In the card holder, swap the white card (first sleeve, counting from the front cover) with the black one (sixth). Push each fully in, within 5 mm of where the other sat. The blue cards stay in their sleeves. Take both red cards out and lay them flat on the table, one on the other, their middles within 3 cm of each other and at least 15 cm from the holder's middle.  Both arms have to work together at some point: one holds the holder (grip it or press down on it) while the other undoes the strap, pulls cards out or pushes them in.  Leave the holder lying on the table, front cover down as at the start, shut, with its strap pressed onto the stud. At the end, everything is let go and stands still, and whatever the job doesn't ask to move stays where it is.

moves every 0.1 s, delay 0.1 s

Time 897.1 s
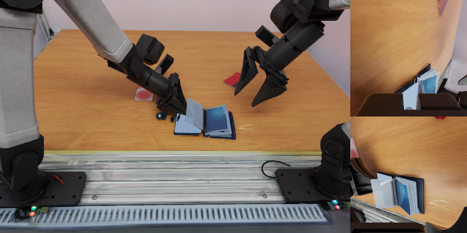C546 R547583347449586500586551494055 L515600353580559490559420498000

R531493502504494501500 L502489501
R531490506507493502500 L506484503503499503500
R535488507507493502500 L508481503504499505500
R531490508507494501500 L509479504506500504500
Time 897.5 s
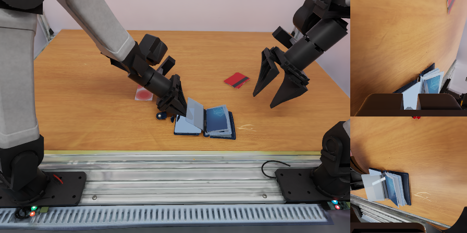C546 R559582345449586498586551493055 L515601351576564488564423501000

R519495509507494501500 L511477506507499504500
R507498508506494501500 L511477505506499506500
R503498506503495501500 L514478504506499508500
R501498506502497501500 L518478505507499508500
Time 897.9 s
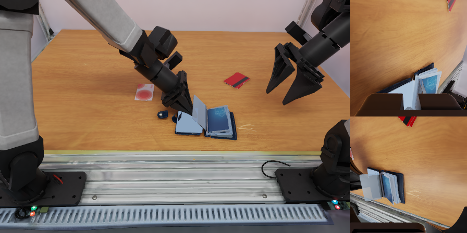C546 R565580346449586501586551498055 L518598351569571488571430500000

R501498506502498501500 L520478505507499508500
R501498506 L520480505507499509500
R501499505 L520487505506498509500
R501500503 L520495506505498508500
